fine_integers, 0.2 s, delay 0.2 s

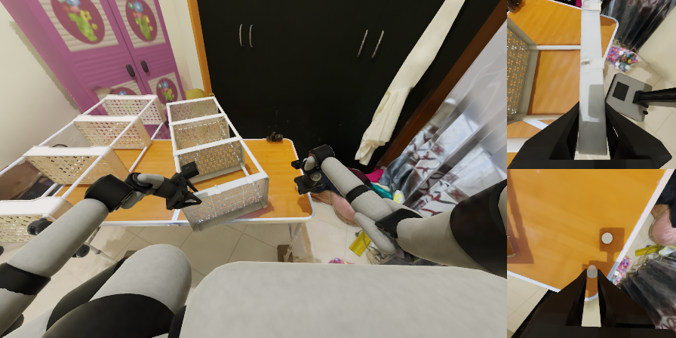R 541 -143 54, 16 9 -98, 41 -91 -2, 17. L 402 258 188, 26 -58 -77, -91 -41 0, 35. Base. Camera 66 60 657, 71 2 -70, 2 -100 0
54071,-14251,5440,-30116,-6358,-2657,1665,40207,25769,18824,22245,-14361,8017,3487,0,0,0

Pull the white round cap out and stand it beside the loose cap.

54491,-14642,4492,-30375,-6319,-1695,280,40208,25783,18824,22249,-14358,8017,2234,0,0,0
